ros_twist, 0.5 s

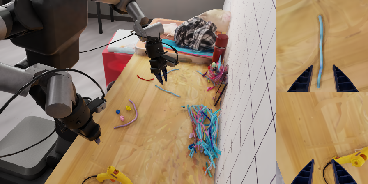R 280 -307 162, 10 32 -94, 95 -31 0, 29. L 408 270 67, 32 -10 -94, -30 -95 -1, 32. Camera 614 -822 831, -24 76 -61, 95 30 -1

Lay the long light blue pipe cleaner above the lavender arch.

right_twist: {linear: {x: 0.000, y: 0.000, z: 0.000}, angular: {x: 0.00, y: 0.00, z: 0.00}}
right_gripper: {position: 0.028}
left_twist: {linear: {x: 0.004, y: 0.006, z: -0.004}, angular: {x: 0.00, y: 0.00, z: 0.02}}
left_gripper: {position: 0.032}
